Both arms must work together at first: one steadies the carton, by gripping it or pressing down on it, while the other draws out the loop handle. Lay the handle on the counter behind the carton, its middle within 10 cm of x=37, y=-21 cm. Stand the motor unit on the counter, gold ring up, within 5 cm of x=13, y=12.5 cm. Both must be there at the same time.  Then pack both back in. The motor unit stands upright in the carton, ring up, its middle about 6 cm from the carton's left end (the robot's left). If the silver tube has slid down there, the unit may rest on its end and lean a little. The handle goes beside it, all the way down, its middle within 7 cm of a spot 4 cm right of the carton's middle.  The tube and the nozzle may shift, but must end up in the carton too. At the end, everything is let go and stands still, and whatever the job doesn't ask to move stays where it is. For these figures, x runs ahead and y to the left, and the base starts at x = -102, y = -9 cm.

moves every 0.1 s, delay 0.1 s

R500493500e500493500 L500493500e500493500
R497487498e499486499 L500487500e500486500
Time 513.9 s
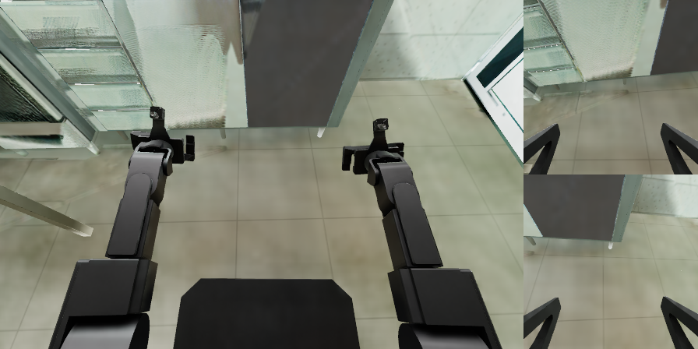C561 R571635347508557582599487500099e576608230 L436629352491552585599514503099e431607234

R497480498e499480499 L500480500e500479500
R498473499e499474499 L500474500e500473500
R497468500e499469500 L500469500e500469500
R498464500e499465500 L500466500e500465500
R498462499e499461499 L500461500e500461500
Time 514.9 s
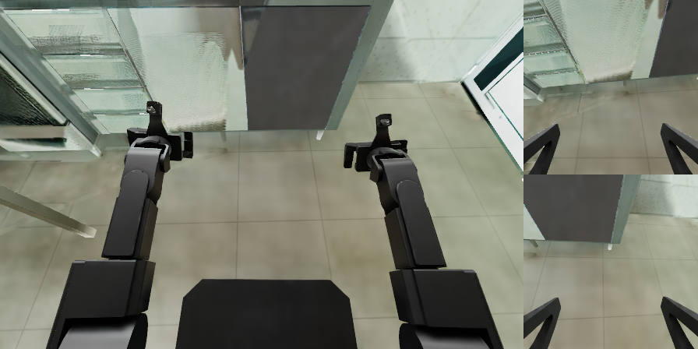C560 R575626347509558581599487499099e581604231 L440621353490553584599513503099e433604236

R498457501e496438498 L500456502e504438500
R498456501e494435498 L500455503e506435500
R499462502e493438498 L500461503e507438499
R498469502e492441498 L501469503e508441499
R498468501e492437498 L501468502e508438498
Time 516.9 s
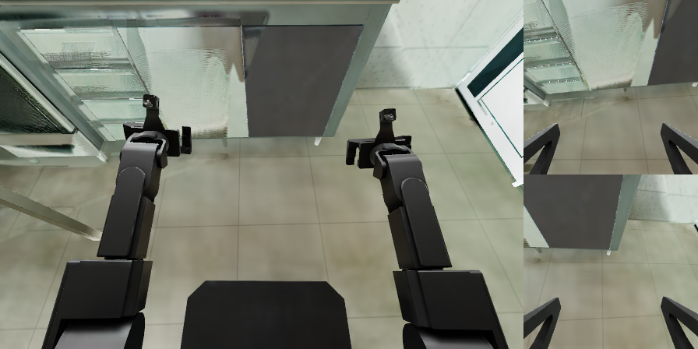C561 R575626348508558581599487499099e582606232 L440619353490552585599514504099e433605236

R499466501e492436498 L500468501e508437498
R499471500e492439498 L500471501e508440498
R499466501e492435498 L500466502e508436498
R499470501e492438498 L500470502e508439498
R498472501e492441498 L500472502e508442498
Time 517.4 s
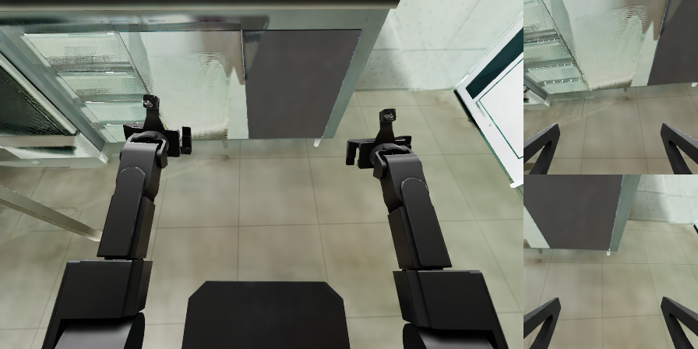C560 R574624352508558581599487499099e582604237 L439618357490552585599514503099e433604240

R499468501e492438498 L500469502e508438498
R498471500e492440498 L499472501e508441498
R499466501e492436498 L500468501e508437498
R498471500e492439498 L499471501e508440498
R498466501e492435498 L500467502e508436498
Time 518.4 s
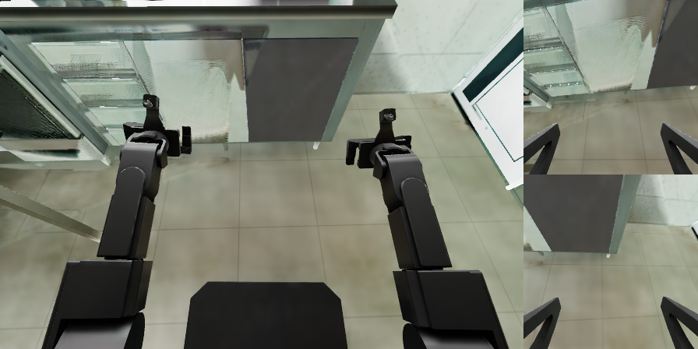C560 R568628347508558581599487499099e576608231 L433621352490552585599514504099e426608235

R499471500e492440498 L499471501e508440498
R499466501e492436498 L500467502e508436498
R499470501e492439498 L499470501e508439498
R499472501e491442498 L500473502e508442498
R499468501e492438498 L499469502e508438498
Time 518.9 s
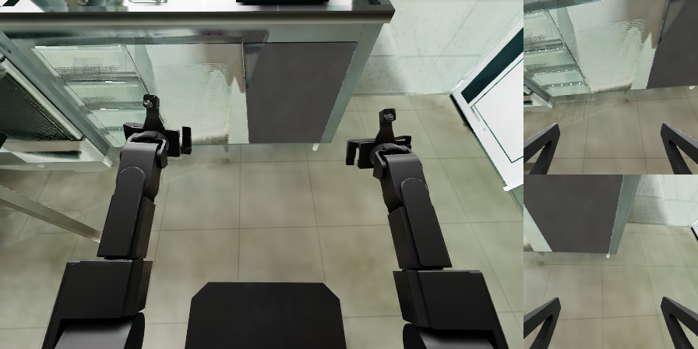C560 R573625347508558581599487500099e581606231 L438619351490552585599514504099e432605234

R499471500e492441498 L499472501e508441498
R499467501e492437498 L499468501e508437498
R500471500e492439498 L499471501e508440498
R499470501e492440498 L499471501e508440498
R499474501e492443498 L499474501e508443498
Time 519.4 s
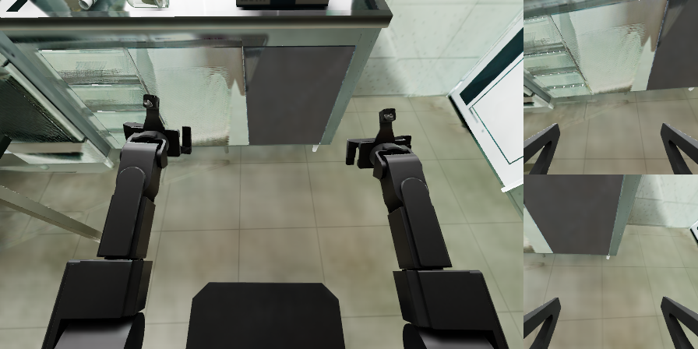C561 R577628347508558581599487499099e584608232 L442622353490552585599514503099e435608236

R499476501e492445498 L499477501e508446498
R499479500e492449498 L499480501e508449498
R499481500e492452498 L500484500e508452498
R498482499e492454498 L500485499e507454498
R499483499e493457498 L500485499e507457498
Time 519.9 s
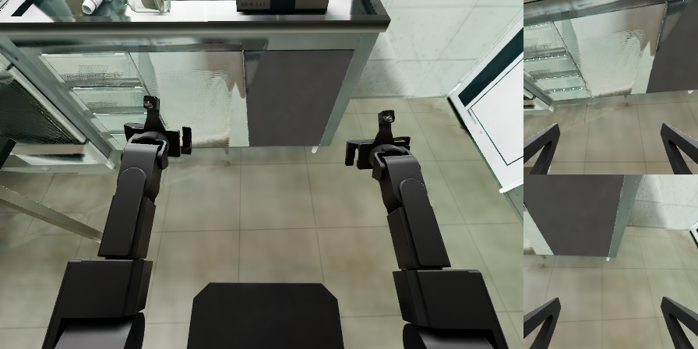C561 R573626346509557581599487498099e579605230 L438619353491551586599514502099e430604236

R500483499e494460498 L501485499e507460498
R500483499e494463498 L501485499e507463498
R499483499e494466498 L500484499e506466498
R497483500e494469499 L499483500e504468499
R497483500e495471500 L499483500e503471499
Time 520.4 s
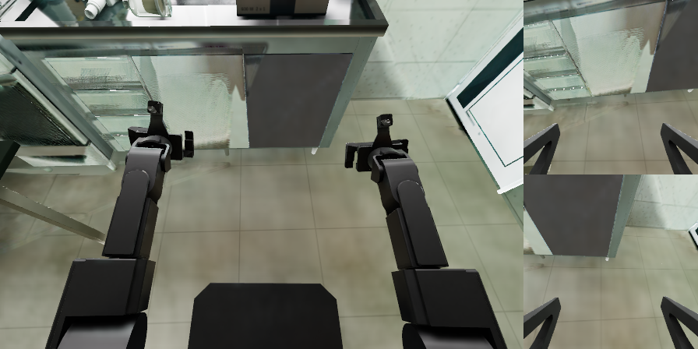C561 R575629342508557582599487500099e582604225 L440623347490551585599514503099e434604229

R499483500e497474499 L500484499e503474499
R501482500e498477499 L501483499e502477499
R500483500e499479500 L500484499e501479499
R499484500e499482500 L500486499e501482499
R499487500e499485500 L500489499e501485499
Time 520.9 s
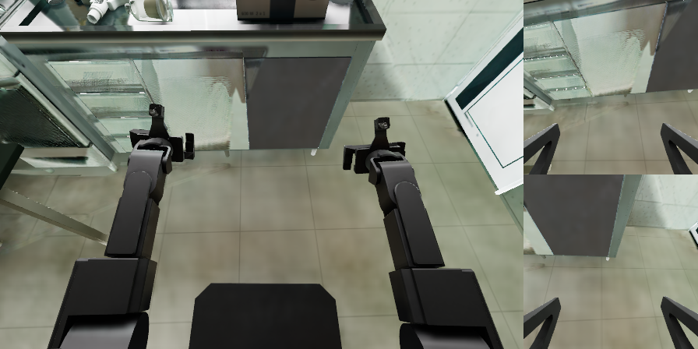C561 R576636345508558581599487500099e582610228 L441630350490551585599514503099e436610232

R499490500e499488500 L500491499e501488499
R499493500 L500494499
R499496501 L500497499
R499498501
hold
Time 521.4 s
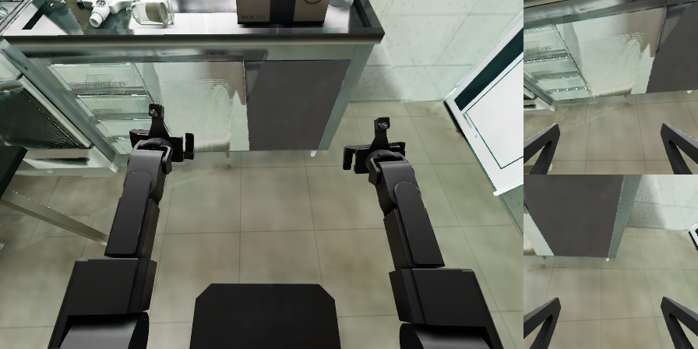C560 R572633350507558582599487501099e580606234 L436626354489551585599514504099e432606235

R495479494500495501489 L502479493501505499495
R490458489499491501489 L504459485502510498495
R491438488503489501484 L500438483505511498491
R497434488504489500490 L494432485506511499494
R499437486502490499484 L498431486507512499490
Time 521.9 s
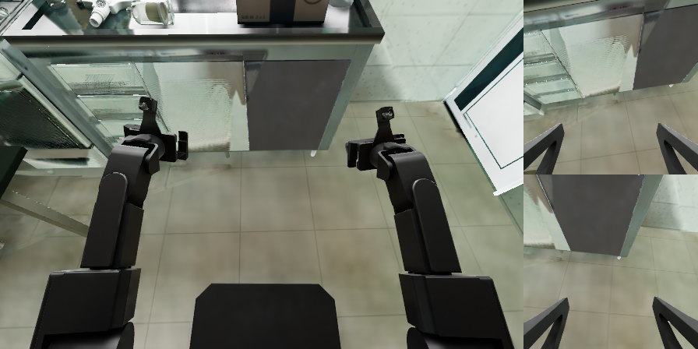C560 R566617345493561579598491516077e584605233 L440611348506552585599508488088e426604231

R495438486502489499490 L500436483506511499494
R493437488503489499484 L500437482506511499491
R495436489504489500489 L501437482505512499494
R494433490504489500484 L500437483505511500491
R495436488503490499490 L500435485507511500494
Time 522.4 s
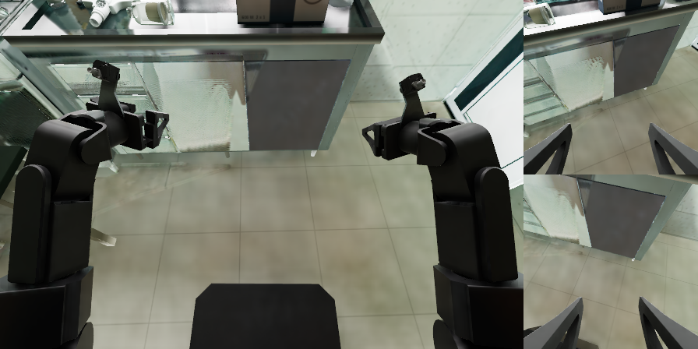C560 R561593336476565572594496535049e594600237 L441586338527550583595502468072e414598231

R493435489504489500484 L503431486508512499491
R493437488504489500489e538472529 L501433485507511499494
R495438488504490499484e544465531 L501433485507511500490
R493442484502488496490 L502434485506511500494
R488441485502488499484 L501435484506511499491
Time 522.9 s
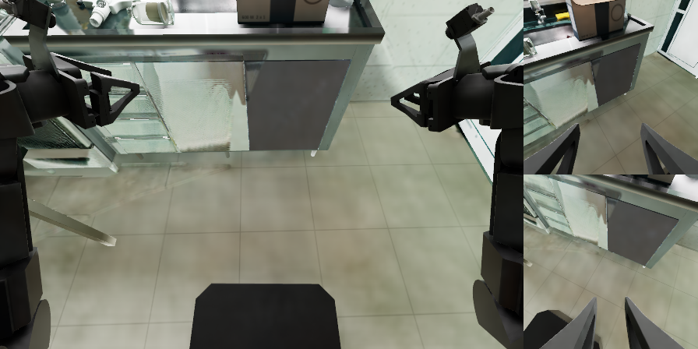C560 R558565329461565565585499552022e609588251 L444558329547543577585498448056e400589236

R488442486503488500489e553437531 L502436484507511499494e458457514
R496445484502489496484 L501438484506510500491e455450511
R493446484501489497490 L502442481505511503494
R492466491503493498500e521459515 L505463489505507501500
R500489497503498497500e512479501 L503484496503502501500e491486502
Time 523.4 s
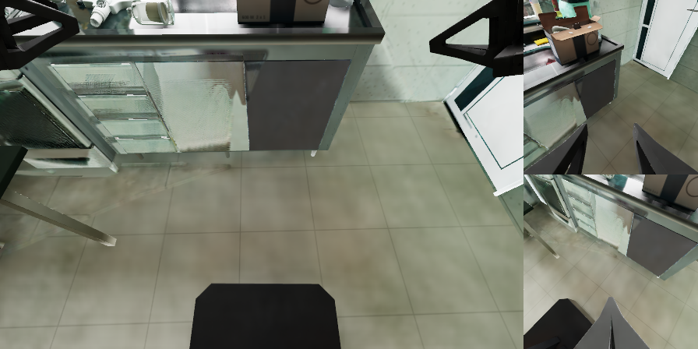C560 R551538323447562558574500567000e624566264 L445532322562536569575499433044e386574242

R502504497 L501495498e492490497
R500503498 L501497497
L503498497
R500501498 L504498497
L503498498
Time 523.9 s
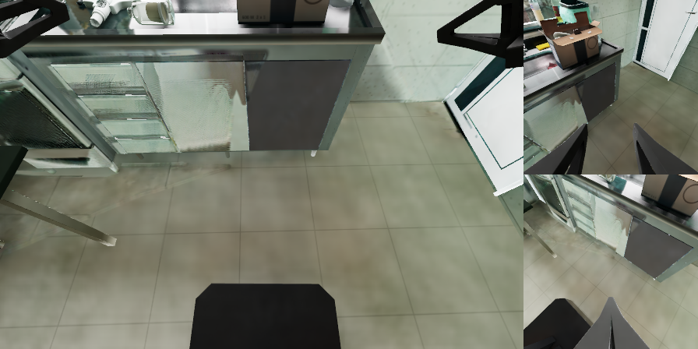C560 R552540323448564557574500567000e626563265 L444532322562536570575500434044e385572243

L501498499
L500498500
L500498500
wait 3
B505500500
B510501500
B515501500
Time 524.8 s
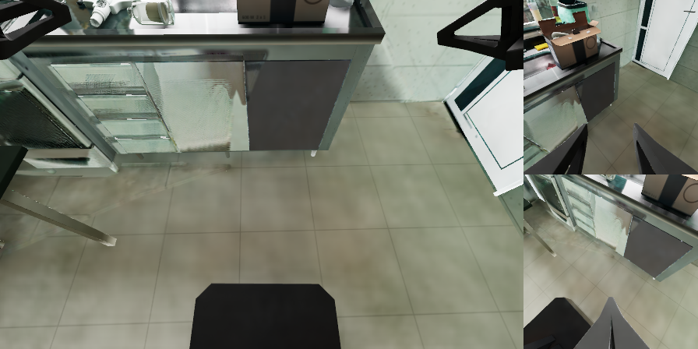C560 R552540323449564557574499567000e627562265 L445532322562536570575500434044e384571244

B519501500
B520502500
B520502499
B520502499
B520503499
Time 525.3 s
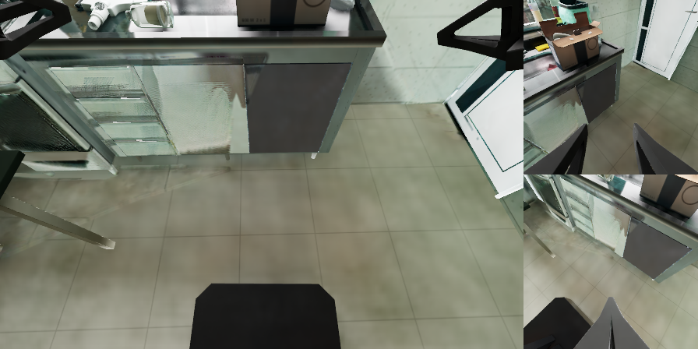C561 R552542316449564558575499566000e626564257 L444534316563536569574500433044e383574239

B520503499
B520503499
B520503499
B520503500
B520502500
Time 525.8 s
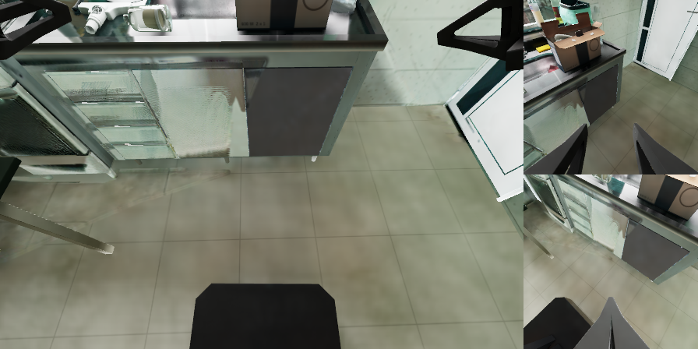C560 R555541321450564559576499565000e628564260 L448533322563536568573500432044e385573245

B520502499
B520502499
B520503499
B520503499
B520503499
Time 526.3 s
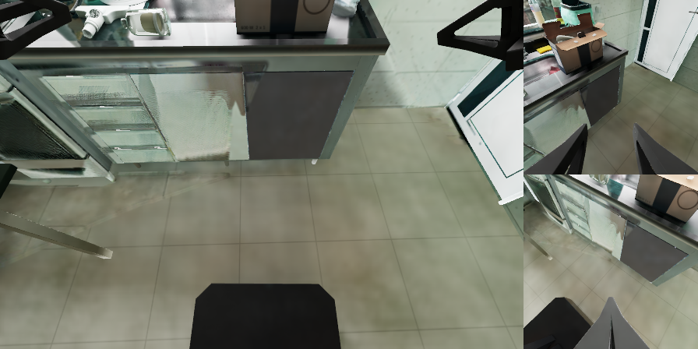C561 R552536321450564558576499565000e625559261 L445528322563536568573500432044e382568245

B520503500
B520503500
B520503499
B520503499
B520503499
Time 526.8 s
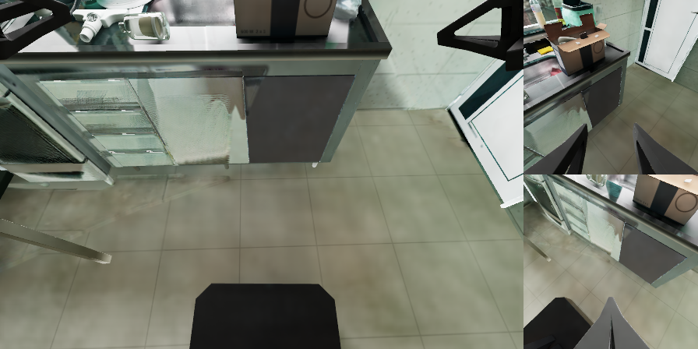C560 R553541321449564557574499567000e628563263 L446533320562536570575500434044e385573242

B520503499
B520502499
B520502499
B520502499
B520503500
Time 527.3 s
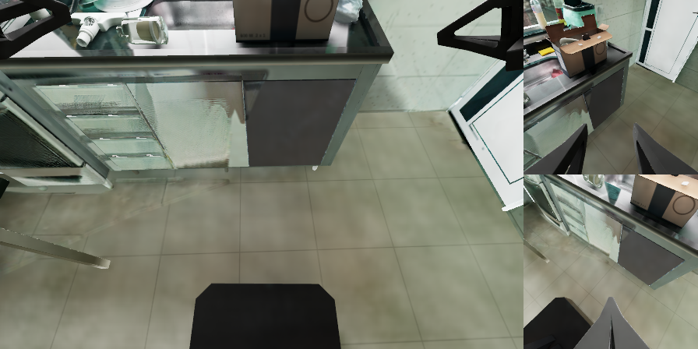C560 R554541323449564558575499566000e628563263 L446533323563536569574500432044e385573245

B520503500
B520503499
B520503499
B520503499
B520503499
